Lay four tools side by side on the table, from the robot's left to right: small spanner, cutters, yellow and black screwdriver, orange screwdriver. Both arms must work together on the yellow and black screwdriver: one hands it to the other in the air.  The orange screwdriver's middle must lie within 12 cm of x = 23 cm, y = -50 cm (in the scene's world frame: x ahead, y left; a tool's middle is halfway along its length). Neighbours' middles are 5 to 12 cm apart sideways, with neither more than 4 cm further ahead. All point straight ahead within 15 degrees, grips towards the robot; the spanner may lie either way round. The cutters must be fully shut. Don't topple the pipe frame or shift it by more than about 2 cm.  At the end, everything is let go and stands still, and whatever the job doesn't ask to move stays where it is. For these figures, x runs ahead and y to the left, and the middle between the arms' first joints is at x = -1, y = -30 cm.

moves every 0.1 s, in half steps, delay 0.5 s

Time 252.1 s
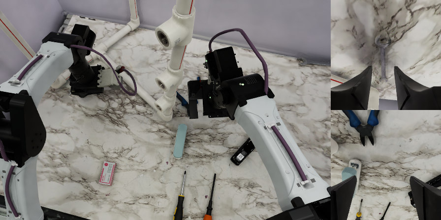C568 R530666319491593536599505512088 L428685340505600499505499400037

R464526559516488509500 L500514500
R466522552516490509500 L500514500
R468520548514490509500 L500514500
R467520546512492508500 L500514500
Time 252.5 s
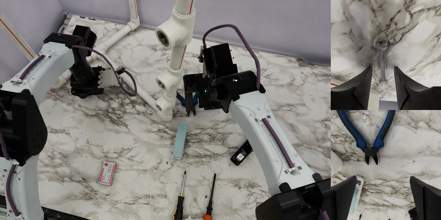C568 R527671327487590541598506516088 L428686340505600498505498400036

R466522542512490508500 L500514500
R466524540511490506500 L500514500
R466526534510490506500 L500514500
R470522531510492506500 L500514500
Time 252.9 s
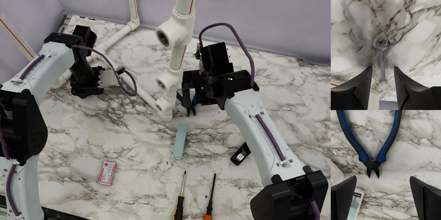C568 R526673331486589544598507518088 L428686340505600498505498400036

R473522528508492507500 L500514502
R477516527508494507500 L500514500
R479516525505494505500 L500514500
R481516525505494505500 L500514500
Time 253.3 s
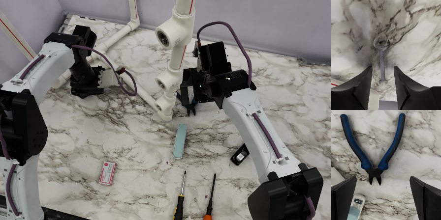C568 R524674334484587547598507520088 L428686340505600498505498400036

R480516523505494505500 L500514500
R485516516503494503500 L500514500
R488510511 L500514500
R492500508 L500514500
